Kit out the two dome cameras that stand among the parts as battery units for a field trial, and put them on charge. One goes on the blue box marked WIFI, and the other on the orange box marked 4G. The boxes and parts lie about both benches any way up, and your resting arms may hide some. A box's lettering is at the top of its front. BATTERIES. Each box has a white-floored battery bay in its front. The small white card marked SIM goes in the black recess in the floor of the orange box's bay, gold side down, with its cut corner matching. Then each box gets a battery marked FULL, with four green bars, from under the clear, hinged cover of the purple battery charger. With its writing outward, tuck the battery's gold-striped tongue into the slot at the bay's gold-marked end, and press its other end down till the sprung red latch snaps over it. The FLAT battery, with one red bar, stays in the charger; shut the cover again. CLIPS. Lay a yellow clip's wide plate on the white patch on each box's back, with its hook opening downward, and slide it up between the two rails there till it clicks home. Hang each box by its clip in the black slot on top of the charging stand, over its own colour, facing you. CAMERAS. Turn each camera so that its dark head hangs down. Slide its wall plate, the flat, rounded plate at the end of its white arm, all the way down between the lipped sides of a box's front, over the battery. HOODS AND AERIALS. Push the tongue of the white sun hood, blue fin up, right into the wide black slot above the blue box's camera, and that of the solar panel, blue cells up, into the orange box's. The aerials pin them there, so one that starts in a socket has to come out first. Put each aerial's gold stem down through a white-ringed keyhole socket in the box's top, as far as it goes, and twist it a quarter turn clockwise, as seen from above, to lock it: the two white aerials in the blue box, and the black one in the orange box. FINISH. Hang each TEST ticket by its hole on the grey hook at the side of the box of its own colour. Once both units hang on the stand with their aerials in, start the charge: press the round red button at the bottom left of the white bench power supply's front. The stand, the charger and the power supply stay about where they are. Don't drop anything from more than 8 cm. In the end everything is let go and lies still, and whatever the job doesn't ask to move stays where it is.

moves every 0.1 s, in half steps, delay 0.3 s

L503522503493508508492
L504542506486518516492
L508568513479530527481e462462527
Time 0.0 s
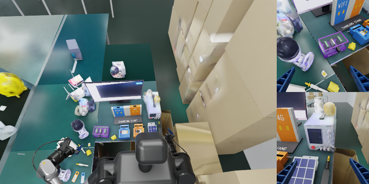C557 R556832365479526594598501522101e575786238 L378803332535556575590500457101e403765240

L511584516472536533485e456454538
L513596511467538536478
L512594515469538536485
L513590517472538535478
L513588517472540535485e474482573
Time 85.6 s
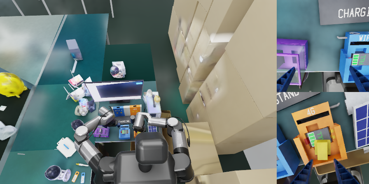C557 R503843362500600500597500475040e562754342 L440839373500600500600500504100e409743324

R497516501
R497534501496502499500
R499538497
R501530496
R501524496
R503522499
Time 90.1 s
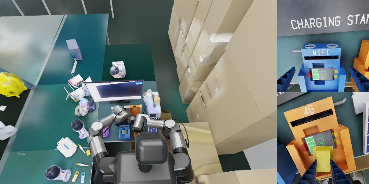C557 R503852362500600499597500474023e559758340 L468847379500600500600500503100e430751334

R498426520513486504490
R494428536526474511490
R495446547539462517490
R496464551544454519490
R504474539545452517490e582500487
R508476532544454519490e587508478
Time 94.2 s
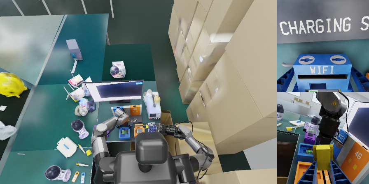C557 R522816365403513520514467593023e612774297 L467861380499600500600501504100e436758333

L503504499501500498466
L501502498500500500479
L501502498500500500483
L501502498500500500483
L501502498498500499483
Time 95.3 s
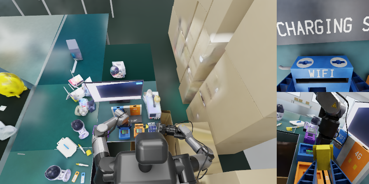C557 R522816365403513520514467593023e611775298 L467862380500600500600500504084e436759333

R451498496519474513490 L508420501513510494490
R440498497526466517490 L520414496525522487490
R449498502519474513490 L526426485535534482490
R465498505510486508490 L533440482541542478490
R485502499505494504490 L532448473542544476490e409498432
R494506498 L531450470544542476490e418510422
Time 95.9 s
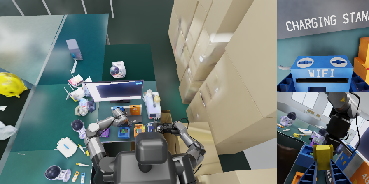C557 R513814364400501501500453588023e601779308 L469847378506599511600495493084e423751330

R501506498 L534446473544540476490
R499504497 L535446471542542476490
R499504497 L533446475544544476490
R499504497 L530448474543542478490e457502431
L532448473542542476490e468502439
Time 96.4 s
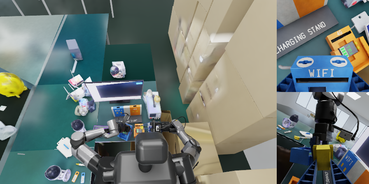C557 R510814365400498497498449586023e595780312 L478833372536584541586486451084e402748314

L532448475542540476490
L527448475544540476490
L529448476544542476490
Re506492506 L527452475543542478490
Re506490506 L529450476543542478490
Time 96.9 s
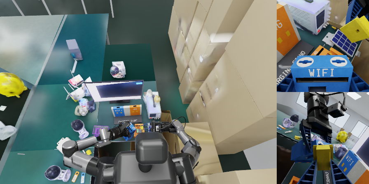C557 R510814364400498497498450586023e595780312 L487819366570554547557498418084e393747300

R504502501 L533448475544542476490
L533446475544542476490
L533446477544544476490
L533444477545544477490
L526458485533530483490e529504547
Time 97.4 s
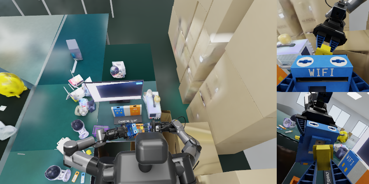C557 R510814364400499496497450586023e595779313 L495806358593520530524525406084e394748301

L517472493521518488490e523492539
L508486496508510494490
L504492499
L503494503
L503494503
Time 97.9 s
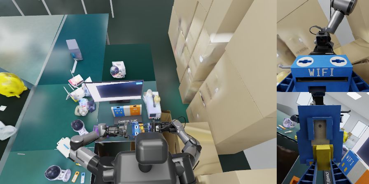C557 R510814364400499496498450586023e595779313 L500797353600501506505549413084e400752310

L504492501
L502494501
hold
hold
hold
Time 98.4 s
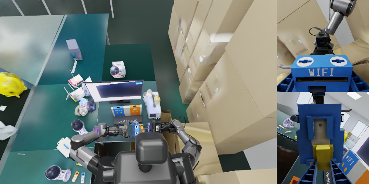C557 R510814364400499497498450586023e596779313 L501797353600500505504549413084e401752311

R494502498
R486504498499500497490
R481504494
R482504490
R486502491
R489498490
R492494491
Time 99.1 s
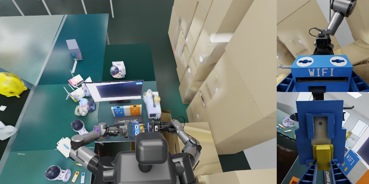C557 R508815364400500497498450586023e596779313 L501796354600500505504549413084e401751311

R497494491
R500498494
R499500496
hold
hold
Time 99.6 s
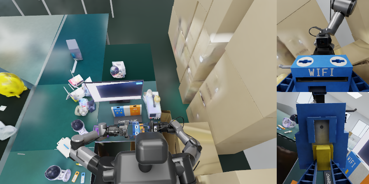C557 R506814363400500497497450586023e596779312 L501796354600500505504549413084e401751311

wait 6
R501500498498502499490
R501498498
R499496496
R499496497
R499494497
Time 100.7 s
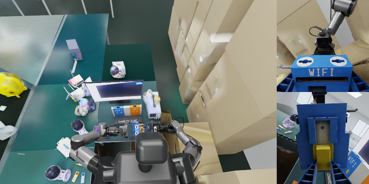C557 R506814363400500497497451587023e597779312 L501796354600500505504549413084e401751311

R501494498
R501492496
R500490494499500504490
R501488492
R500488494499498504490
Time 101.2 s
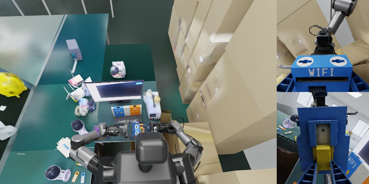C557 R506813362400500497497451587023e598779311 L501796354600500505504549413084e401751311

R500492494
R499496497
R499496497
R499496497
hold
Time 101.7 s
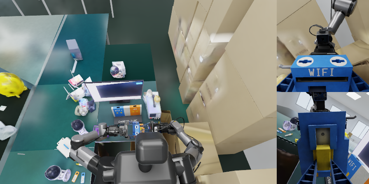C557 R506811361400498496498451587023e599779310 L501796353600500505504549413084e401751311

hold
R499494496
R500488494499498504490
R501486490
R501484490
R501480490
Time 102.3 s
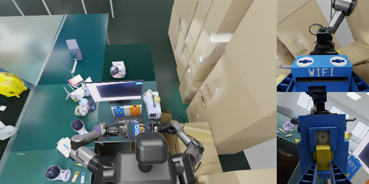C557 R506810360400498496498451587023e599779310 L501796353600500505504549413084e401751311

R501482490
R501484490
R501484490
R499482489
R500478487 L497504501
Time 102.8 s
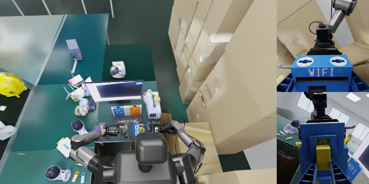C557 R506806358400497495498451587023e602778308 L501796353600500504504549413084e401751311

R498476487 L497506503
R498476487 L497506503
R498480487 L497506503
R499480485 L499504502
R498480487 L499506504
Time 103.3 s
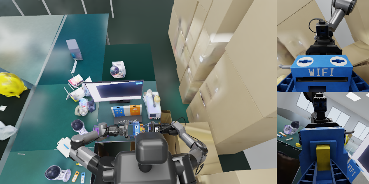C557 R506803357400497496498451587023e605776307 L501796353600499504504549413084e401751311

R497482489501496504490 L496508505
R496490494500496506490 L496510505
R494498498501496504490 L494510504
R493504502 L494510504
R492508504 L495508503
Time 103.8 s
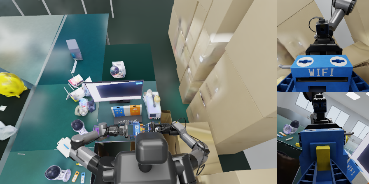C557 R507802356400498497498452587023e607775306 L502795353600498503504549413084e401752311

R494514504 L497506501
R496518507
R498512506
R499508502 L501496496
R500506500 L501494496
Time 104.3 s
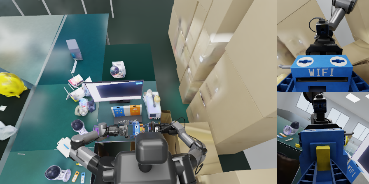C557 R506804357400495495498451587023e604777307 L501797354600500505504549413084e401752311

R500506500 L501494496
R501506503 L503496497
R501508503 L503496497
R501508503 L503496499
R501506503 L503496499
R501506503499502497520 L503498499
R501506503499502497520
R502506501501500498514
L499504504
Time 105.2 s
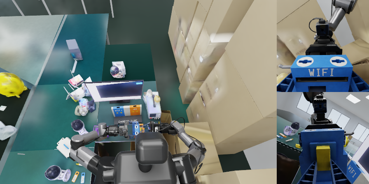C557 R506804358400495495498451587025e602778308 L501797354600500505504549413084e401751311

L499504504
R496496499
R498496499
hold
hold
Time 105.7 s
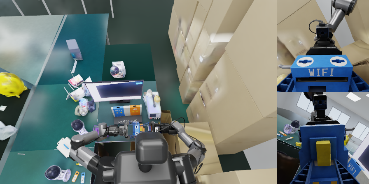C557 R506805358400497495498451587041e603777308 L501796353600500505504549413084e401752311

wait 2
R529502501 L486502518497486497490
R560502503 L472504535494472494490
R569506508 L451508553487454487490
R559506507 L438508566485442482490
R532504504 L433512569483438482490
R514502502 L435512569482438484490
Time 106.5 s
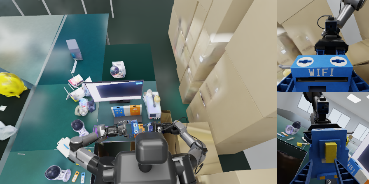C557 R513805358400496494497451587042e604776308 L497797359598497519519547413084e399754306

L435510569483438482490
L436508567483440480490
L436510567483440480490
L438508568483438480490
L436506567483438480490
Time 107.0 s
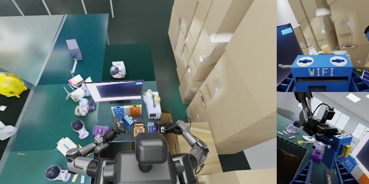C557 R518806358400496495497451587042e606775307 L480799379571490570569529434084e397765290

L436504565486442479490
L460500539492464485490
L462502540492462485490e579556484
L445508558488448485490e599558512
L454504550489456482490
